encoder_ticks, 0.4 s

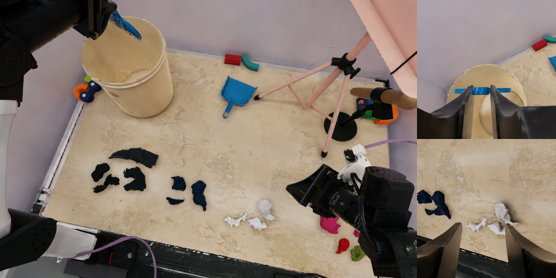R joints 6 63 55 -46 -19 27, 252 -204 175, 52 37 -77, -11 -87 -49, 50. L joints -2 100 129 -45 12 24, 481 266 449, 93 -25 -27, -33 -88 -33, 18. Camera 147 10 755, 32 6 -94, 19 -98 0
2118,2770,2673,1525,1836,2352,50,2026,3191,3513,1540,2181,2324,18

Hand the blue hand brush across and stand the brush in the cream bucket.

2074,2762,2659,1412,1994,2143,50,2067,3334,3645,1543,2091,2140,0
